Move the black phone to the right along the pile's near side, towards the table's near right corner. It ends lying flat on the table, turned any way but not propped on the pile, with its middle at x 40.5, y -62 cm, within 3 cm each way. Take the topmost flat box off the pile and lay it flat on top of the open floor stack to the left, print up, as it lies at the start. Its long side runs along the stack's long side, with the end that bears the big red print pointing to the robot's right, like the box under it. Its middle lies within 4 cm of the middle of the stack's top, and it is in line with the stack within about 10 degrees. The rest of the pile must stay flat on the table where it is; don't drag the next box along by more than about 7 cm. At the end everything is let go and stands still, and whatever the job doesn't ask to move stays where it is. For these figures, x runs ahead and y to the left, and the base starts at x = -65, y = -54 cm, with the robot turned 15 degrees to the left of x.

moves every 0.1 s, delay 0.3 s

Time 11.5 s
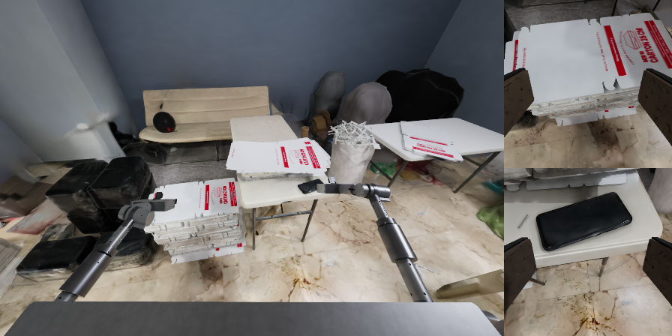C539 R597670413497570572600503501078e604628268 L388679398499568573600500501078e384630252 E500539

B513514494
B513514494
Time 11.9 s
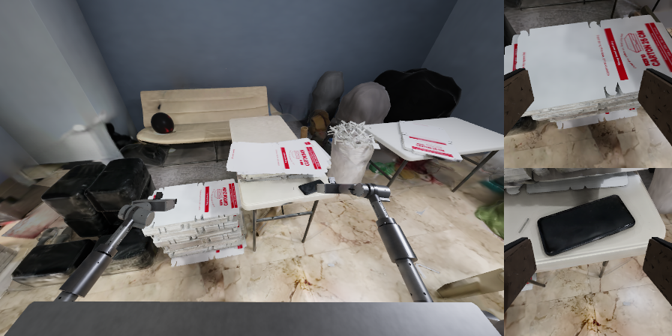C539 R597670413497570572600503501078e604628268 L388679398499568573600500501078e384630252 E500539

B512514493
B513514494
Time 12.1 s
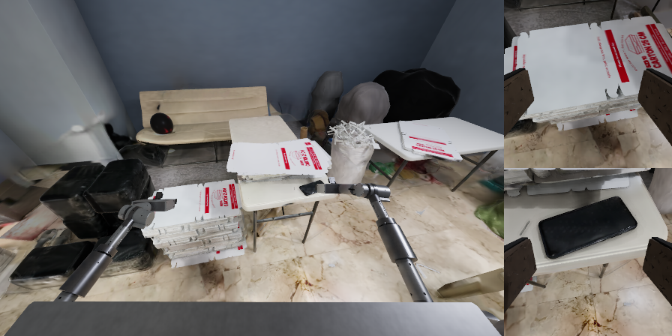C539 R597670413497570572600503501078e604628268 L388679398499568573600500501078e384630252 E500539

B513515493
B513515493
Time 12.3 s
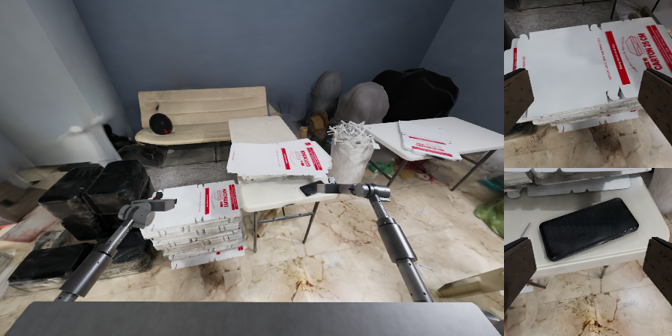C539 R597670413497570572600503501078e604628268 L388679398499568573600500501078e384630252 E500539

B513515494
B512514494
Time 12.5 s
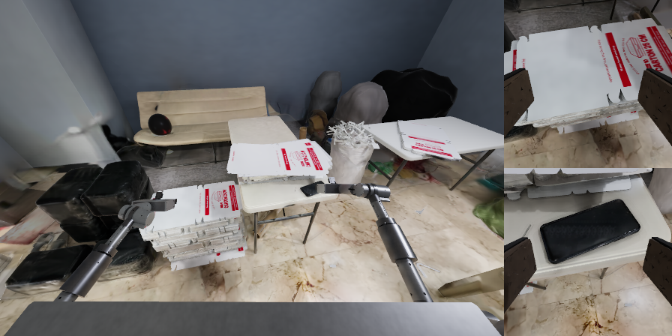C539 R597670413497570572600503501078e604628268 L388679398499568573600500501078e384630252 E500539

B512514494
B512514494
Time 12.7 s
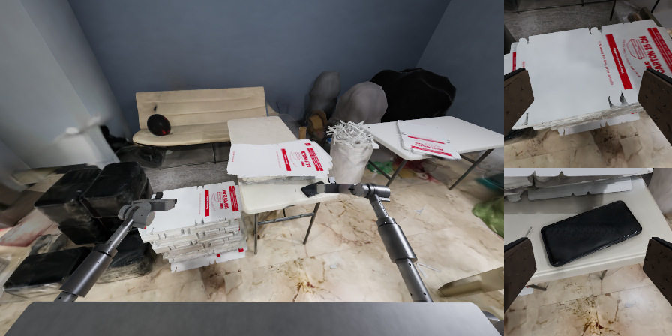C539 R597670413497570572600503501078e604628268 L388679398499568573600500501078e384630252 E500539

B513514494
B513514493
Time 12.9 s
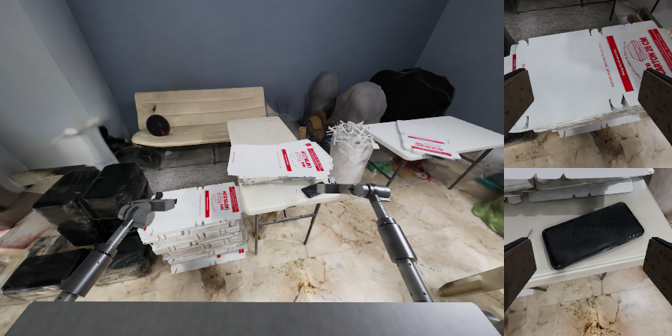C539 R597670413497570572600503501078e604628268 L388679398499568573600500501078e384630252 E500539

B513514493
B513515494
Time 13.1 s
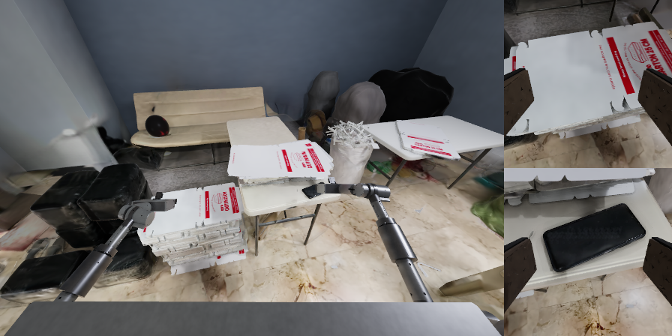C539 R597670413497570572600503501078e604628268 L388679398499568573600500501078e384630252 E500539

B512515494
B512515494
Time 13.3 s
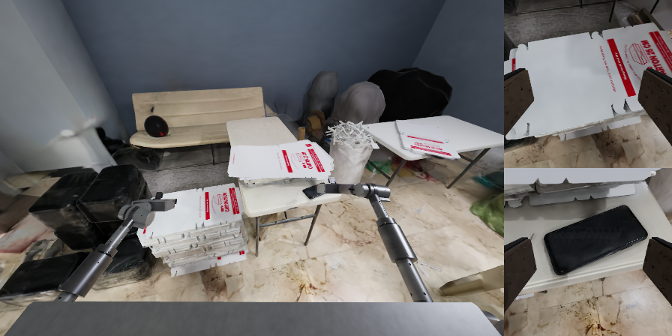C539 R597670413497570572600503501078e604628268 L388679398499568573600500501078e384630252 E500539

B512514494
B513514494
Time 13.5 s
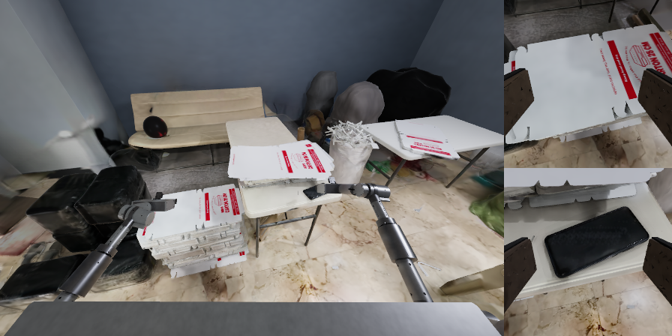C539 R597670413497570572600503501078e604628268 L388679398499568573600500501078e384630252 E500539

B513514493
B513514493
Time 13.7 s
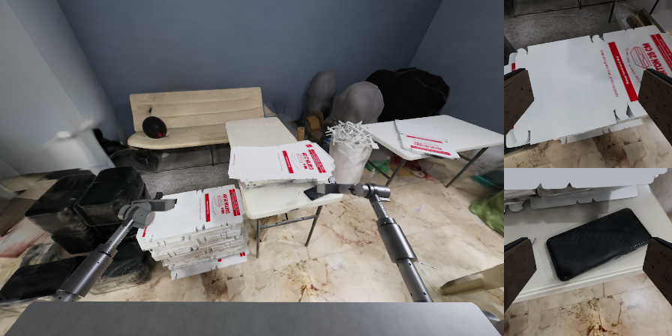C539 R597670413497570572600503501078e604628268 L388679398499568573600500501078e384630252 E500539

B513514494
B512514494
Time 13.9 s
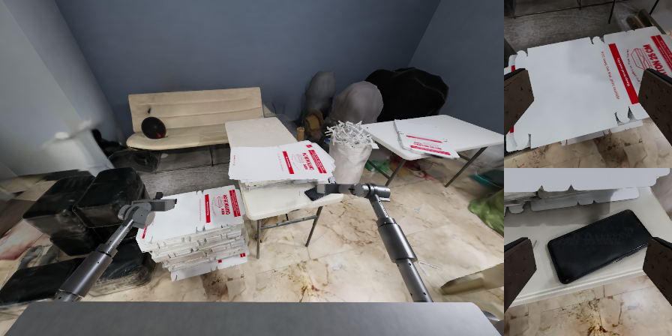C539 R597670413497570572600503501078e604628268 L388679398499568573600500501078e384630252 E500539

B512514494
B512515494
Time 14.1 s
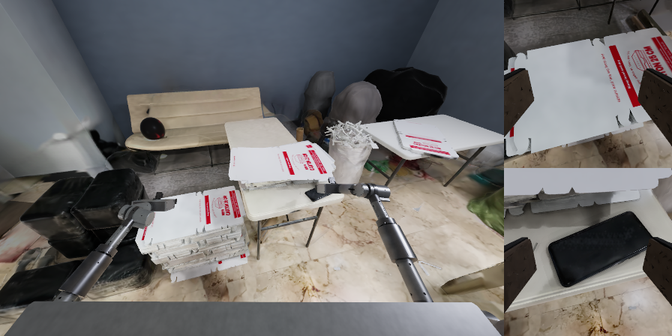C539 R597670413497570572600503501078e604628268 L388679398499568573600500501078e384630252 E500539

B512515494
B513515494
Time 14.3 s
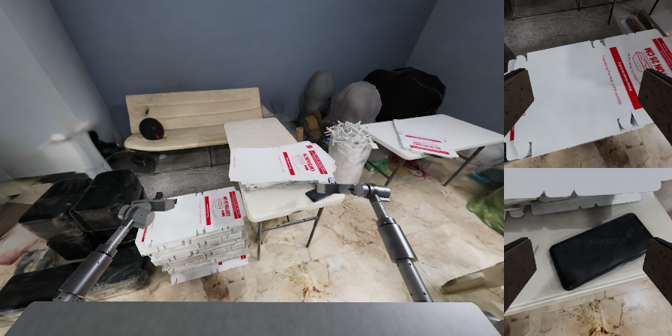C539 R597670413497570572600503501078e604628268 L388679398499568573600500501078e384630252 E500539

B513514494
B513514493
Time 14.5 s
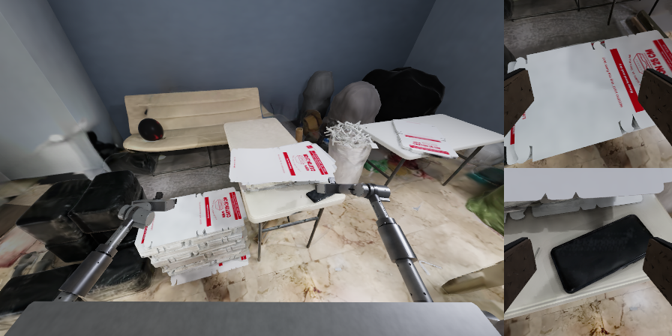C539 R597670413497570572600503501078e604628268 L388679398499568573600500501078e384630252 E500539

B513514493
B512514493
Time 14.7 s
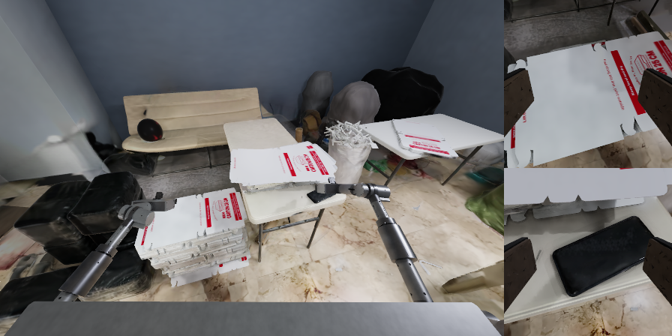C539 R597670413497570572600503501078e604628268 L388679398499568573600500501078e384630252 E500539

B512514494
B512514494
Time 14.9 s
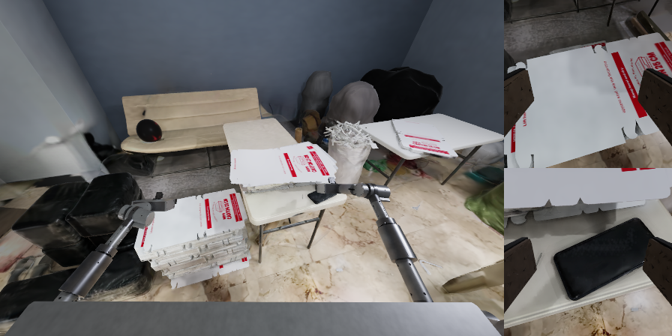C539 R597670413497570572600503501078e604628268 L388679398499568573600500501078e384630252 E500539

B512514494
B513515494
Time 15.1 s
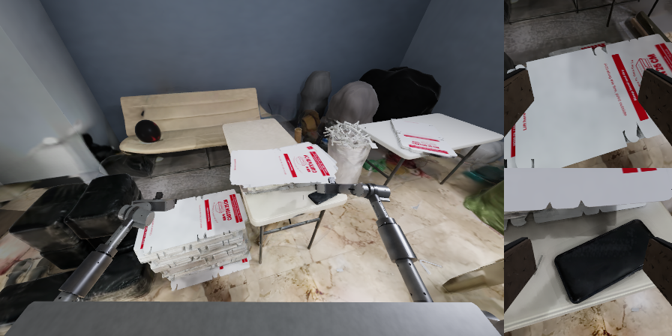C539 R597670413497570572600503501078e604628268 L388679398499568573600500501078e384630252 E500539

B513515494
B513515494
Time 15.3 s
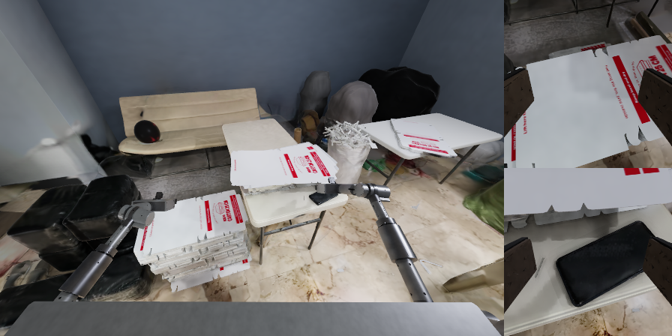C539 R597670413497570572600503501078e604628268 L388679398499568573600500501078e384630252 E500539

B512514494
B512514493
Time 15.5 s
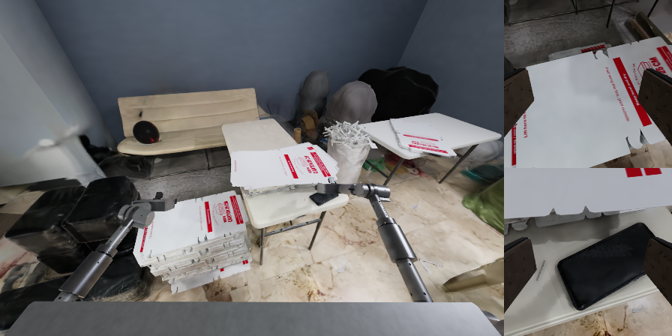C539 R597670413497570572600503501078e604628268 L388679398499568573600500501078e384630252 E500539

B512514493
B512514494
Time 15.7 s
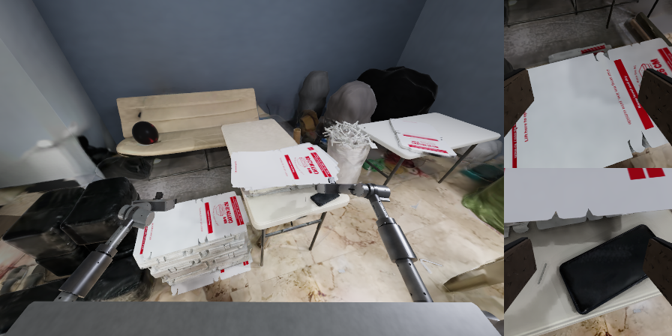C539 R597670413497570572600503501078e604628268 L388679398499568573600500501078e384630252 E500539

B513514494
B513514494
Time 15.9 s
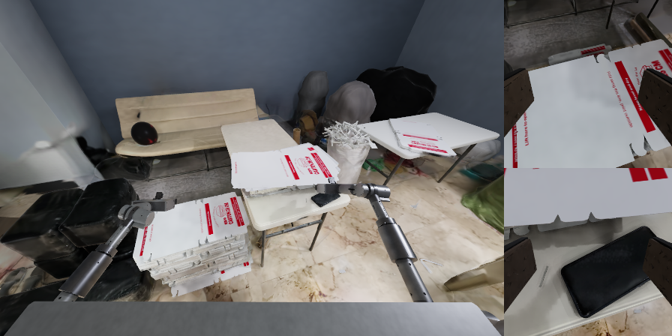C539 R597670413497570572600503501078e604628268 L388679398499568573600500501078e384630252 E500539

B513514494
B512515494
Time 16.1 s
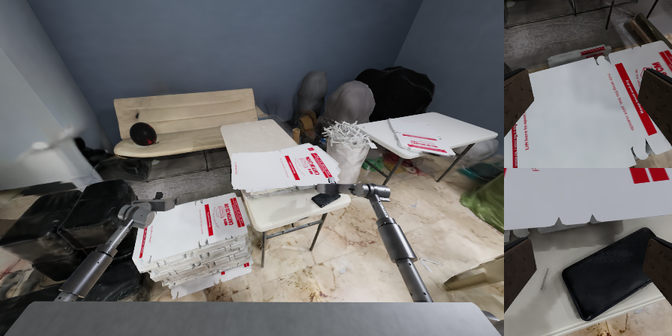C539 R597670413497570572600503501078e604628268 L388679398499568573600500501078e384630252 E500539

B512515493
B512515493
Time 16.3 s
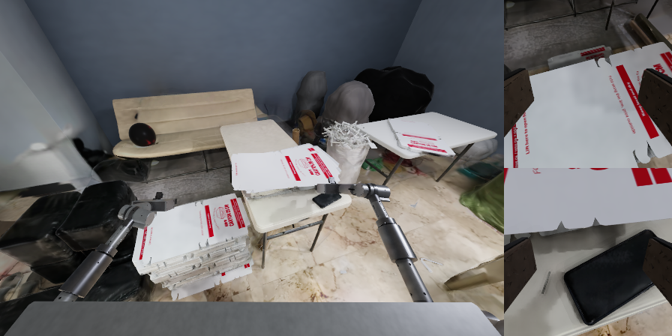C539 R597670413497570572600503501078e604628268 L388679398499568573600500501078e384630252 E500539

B512514494
B512514494
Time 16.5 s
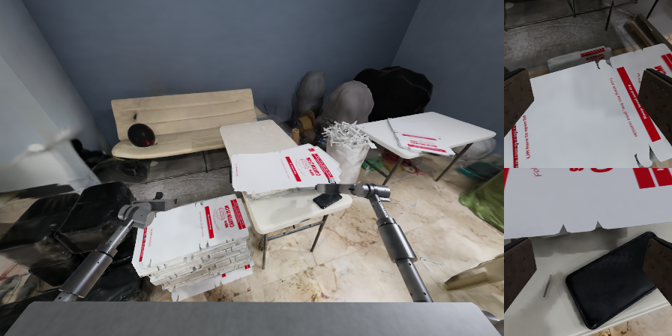C539 R597670413497570572600503501078e604628268 L388679398499568573600500501078e384630252 E500539

B512514494
B513514494
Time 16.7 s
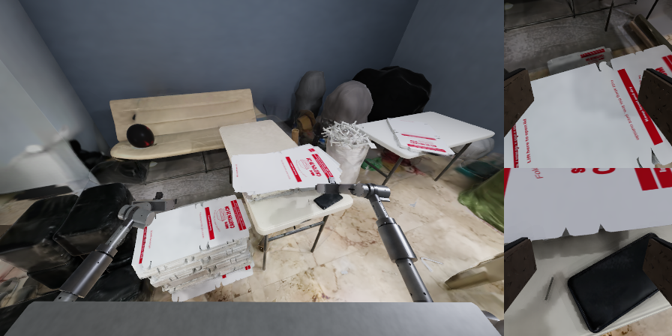C539 R597670413497570572600503501078e604628268 L388679398499568573600500501078e384630252 E500539

B513514493
B513514493
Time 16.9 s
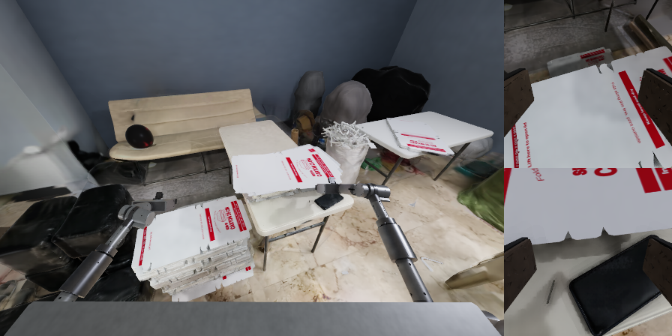C539 R597670413497570572600503501078e604628268 L388679398499568573600500501078e384630252 E500539

B512515494
B512515494
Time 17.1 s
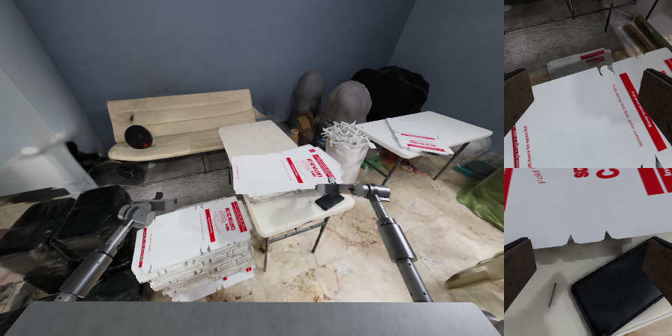C539 R597670413497570572600503501078e604628268 L388679398499568573600500501078e384630252 E500539

B509511495
B506507497
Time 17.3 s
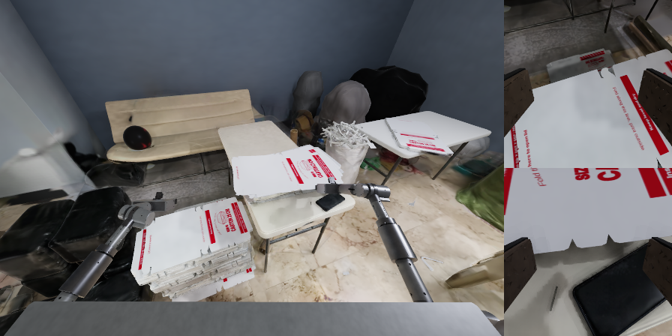C539 R597670413497570572600503501078e604628268 L388679398499568573600500501078e384630252 E500539

hold
hold
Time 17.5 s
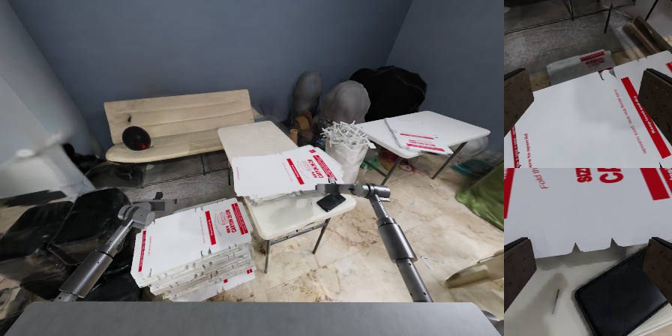C539 R597670413497570572600503501078e604628268 L388679398499568573600500501078e384630251 E500539

hold
hold
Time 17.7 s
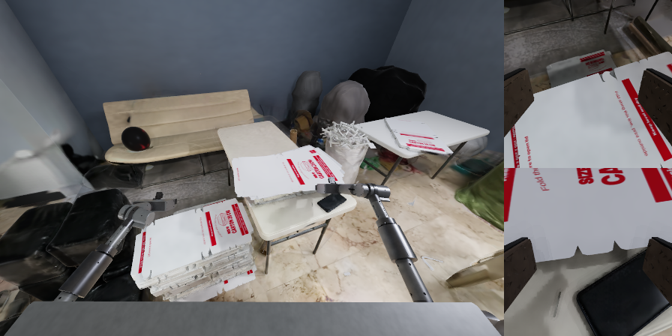C539 R597670413497570572600503501078e604628268 L388679398499568573600500501078e384630251 E500539

R500501498499502500500 L507499501500501496500
R500501496497503500500 L514498501500501492500
R499501494496505500500 L522497503501502487500
R500501493495507500500 L528497504501503483500
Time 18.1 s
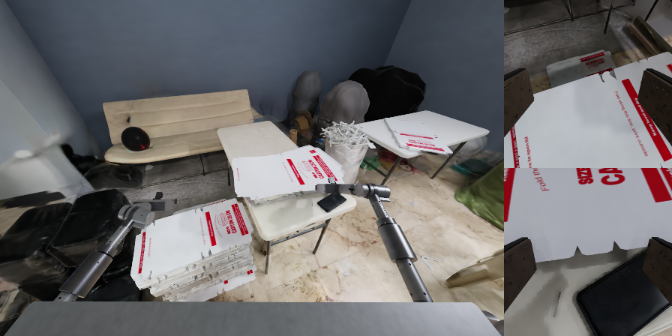C539 R597670413498570572600503500078e604628268 L389679398500569573600499500078e384630252 E500539

R499503490494509500493 L530497504500503482500
R499504489495510499493 L531497504500503482500
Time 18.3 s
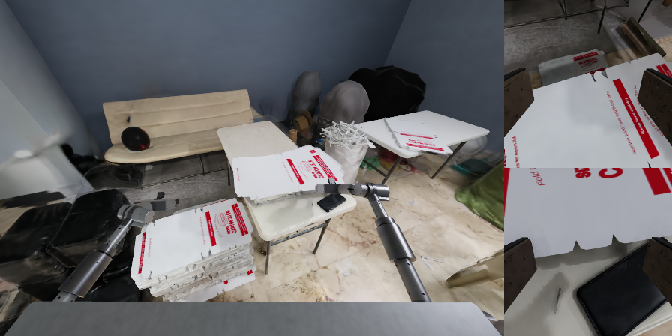C539 R597671412500572570600503497078e602628268 L393679398506569573600492499078e383630252 E500539

R499505487496510498493 L531497504500502482500
R499506486496510498495 L531498504499501482500
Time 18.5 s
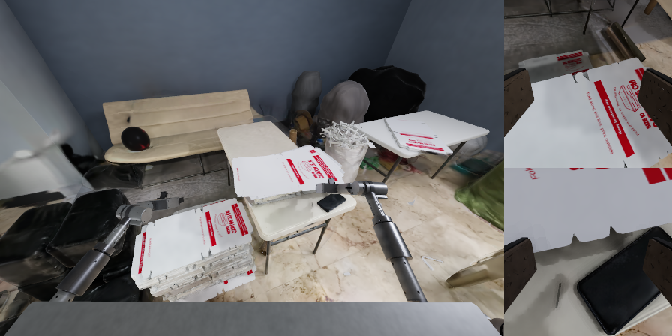C539 R597671410504574567600503491076e600628269 L399678399517567573598478497078e382630252 E500539

R499507484498510497493 L531498504499502482500
R499509483500510496494 L532498504500502482500
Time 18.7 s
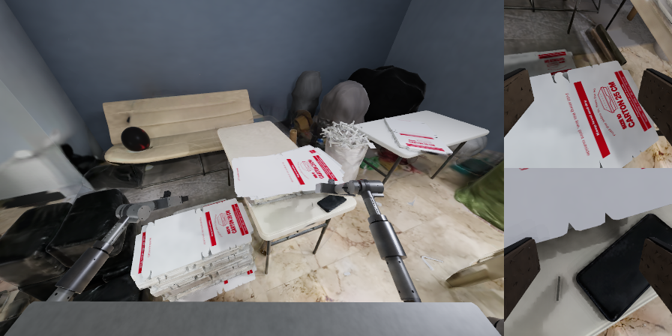C539 R597672407510577563599501483071e596628269 L406677400527564572594465495078e381629254 E500539

R499511482503509495493 L531499505499501482500
R499512482506508495494 L532499505499500481500
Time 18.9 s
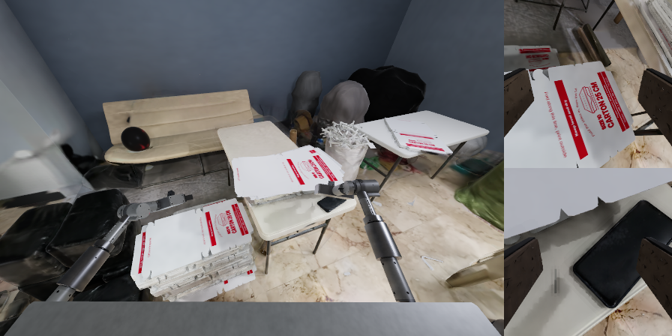C539 R597673404516578561597499475067e592628268 L413677400537560571588453494078e381629255 E500539

R499512483507506495494 L532499505499500481500
R499512485508504494495 L532500504498500481500
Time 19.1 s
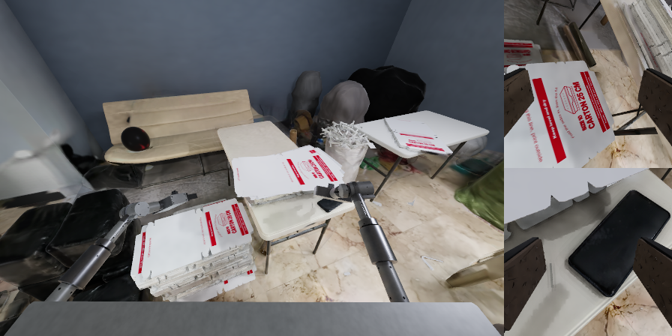C539 R597675401523577560595497468062e589629265 L419677401545555570581442493078e380629257 E500539

R500511487510503495495 L532500504499499481500
R500510488510503496500 L532501504499499482500
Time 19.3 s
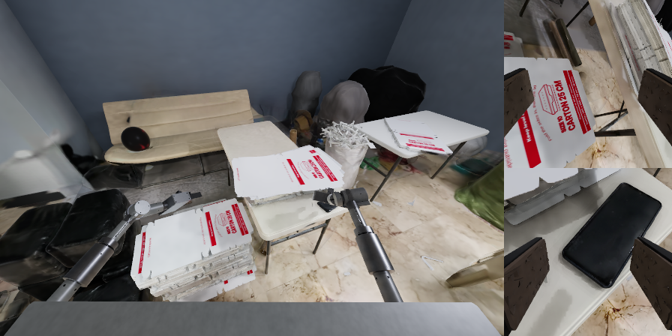C539 R597677397529573562592495462057e586629260 L426676402552549570572431494078e381629258 E500539

R500511488510502495495 L533502504498499481500
R499510489511501495500e506501481 L532501505498499481500
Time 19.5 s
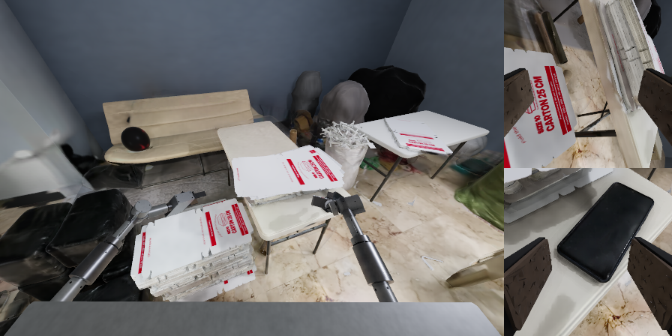C539 R597679395534567566591494459054e584629254 L433677403559542569562422495078e384629260 E500539

R499509490511501496500e510501484 L533501505498498481500
R502508491510501496500 L533501505499498481500
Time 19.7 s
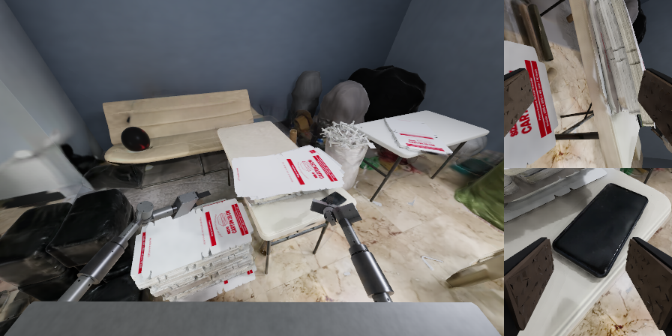C539 R597681392538560571590495456051e583629249 L439677404563534570551414496078e387630262 E500539

R501507493509500497500 L532503504499498482500
R500507494508500497500 L532502505499497482500
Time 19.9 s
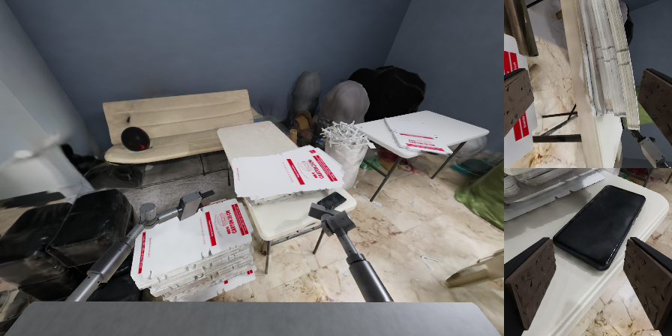C539 R596683390540553575589497455049e583629245 L446678405566526570538408498078e392630265 E500539

R500505495506500497495 L525501504499497486500
R500503496505499498495e513502499 L519500504499498489500
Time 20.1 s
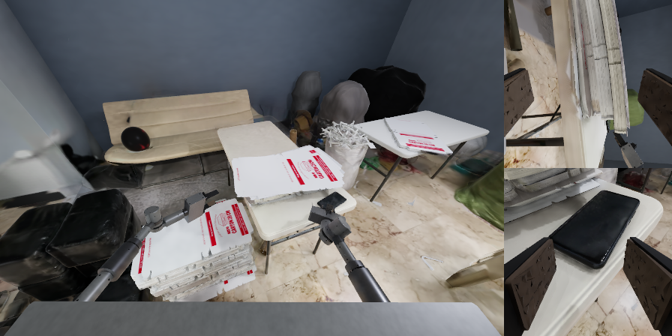C539 R597685389542546578589498454049e584629242 L452678405568518571526403499078e397630267 E500539

R500501498e511502501 L510500502500499494500
L503499501
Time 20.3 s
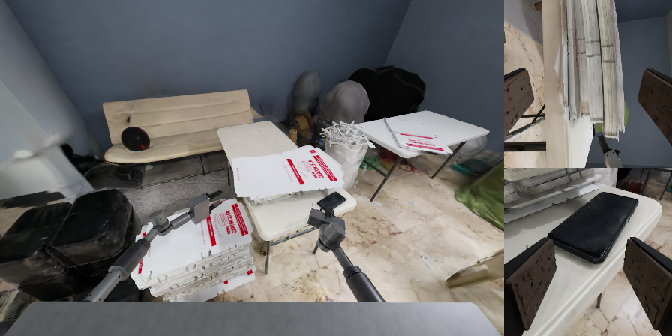C539 R597686387543541581588500453047e585629241 L458679406568510572514401501078e402630270 E500539

hold
hold
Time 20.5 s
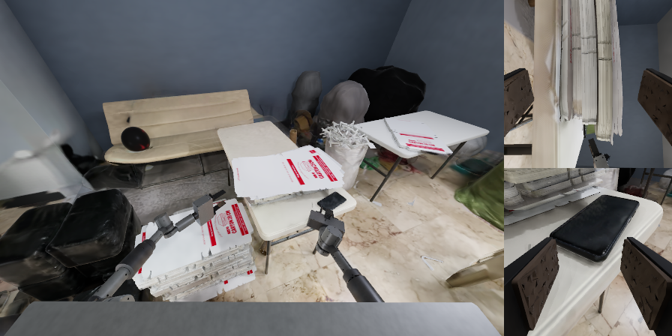C539 R596686387542538582589501454044e587630241 L462680406568506573507400502078e405629272 E500539

hold
R504507507500500499500
